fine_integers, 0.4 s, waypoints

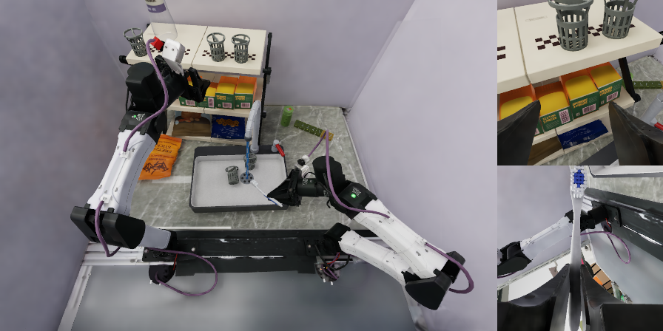R 126 -63 237, 26 85 -47, -29 -39 -87, 13. L 435 167 444, 86 -50 1, -50 -86 0, 76. Camera -131 33 864, 51 -3 -86, -3 -100 2
12598,-6325,23739,-20028,4715,-846,1278,43534,16746,44387,19156,-5207,19340,7633

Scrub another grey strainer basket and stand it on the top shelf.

12587,-6332,23722,-20029,4728,-836,0,37601,8584,28961,16750,-9861,15284,7700
